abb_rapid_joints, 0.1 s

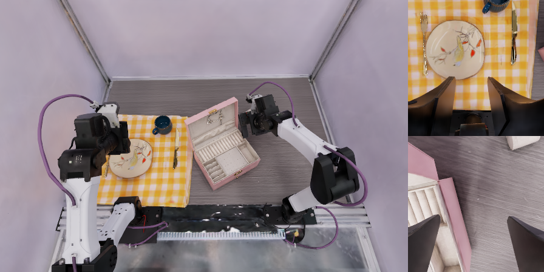R joints 19 86 61 -31 0 3, 337 -182 113, 53 18 -83, 29 -96 -3, 86. L joints 2 48 73 -68 1 1, 195 309 284, 74 0 -68, 0 -100 0, 40. Camera -168 20 947, 50 1 -87, 0 -100 -1
T_ROB_R: MoveAbsJ [19.3,86.0,61.3,-30.6,0.2,3.3], vmax, fine, tool0;
T_ROB_R: g_MoveTo 85.8;
T_ROB_L: MoveAbsJ [1.6,48.1,73.3,-67.7,1.4,1.0], vmax, fine, tool0;
T_ROB_L: g_MoveTo 39.7;

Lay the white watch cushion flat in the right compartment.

T_ROB_R: MoveAbsJ [16.2,101.0,78.7,-39.2,12.7,27.2], vmax, fine, tool0;
T_ROB_R: g_MoveTo 86.6;
T_ROB_L: g_MoveTo 40.0;
